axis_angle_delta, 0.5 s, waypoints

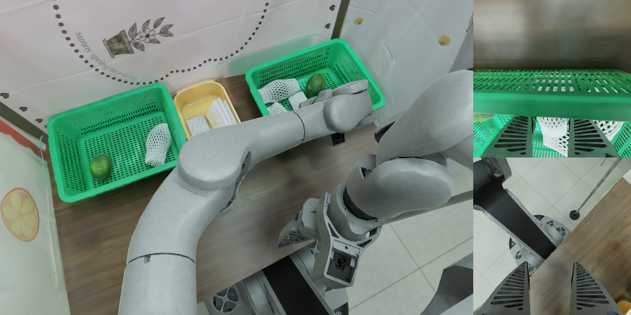R 103 -22 226, -13 21 -97, 73 68 5, 83. L 449 -284 35, 45 -16 -88, 12 99 -11, 71. Camera 134 108 827, 32 -16 -93, -44 -90 0

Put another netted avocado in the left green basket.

right position: 0.0 0.0 0.0; gripper: 8.5
left position: -0.9 0.2 -0.3; rotation: 0.93 -0.36 -0.11 0.1; gripper: 5.8
